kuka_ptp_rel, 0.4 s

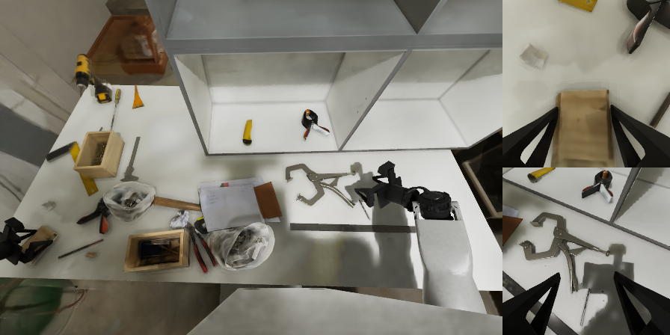R joints 21 -17 -18 111 13 -37 53, 448 -356 114, 61 35 -71, 50 -87 0, 85. L joints 2 82 -63 -49 70 -22 42, 284 822 20, 51 -22 -83, -47 -88 -5, 79. Torso joints -66. Base. Head 0 62. Camera 159 60 797, 47 0 -88, 0 -100 0

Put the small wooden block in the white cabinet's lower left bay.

R: GRIP(86.1)
L: PTP_REL {A1 -2.89, A2 1.00, A3 0.05, A4 -0.70, A5 12.22, A6 7.09, A7 -5.33}
L: GRIP(38.7)
